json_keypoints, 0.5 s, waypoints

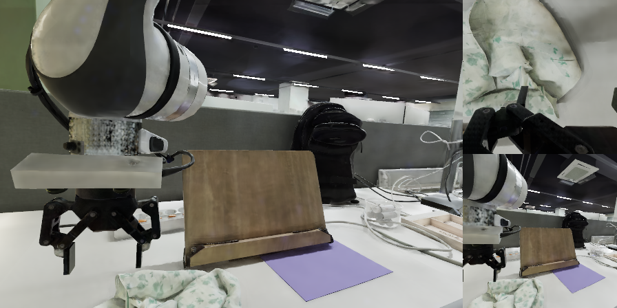R 409 359 96, -1 2 -100, 11 99 2, 88. Camera 50 318 309, 92 -38 -11, -38 -92 5
{"arm": {"points": [410.1, 356.8, 215.9, 403.2, 305.4, 94.9, 415.5, 413.1, 97.0]}}

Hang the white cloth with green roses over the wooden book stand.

{"arm": {"points": [414.3, 364.2, 211.2, 407.5, 310.4, 91.2, 420.4, 418.0, 91.1]}}
